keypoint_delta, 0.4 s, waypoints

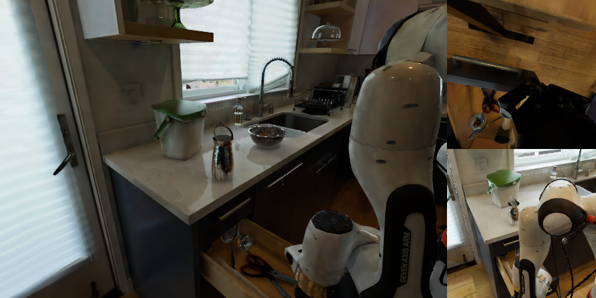R 205 632 363, -4 100 3, -50 1 -87, 0. Camera 419, 0 37 93, 100 -1 0

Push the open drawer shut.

R446513546470493532466495524
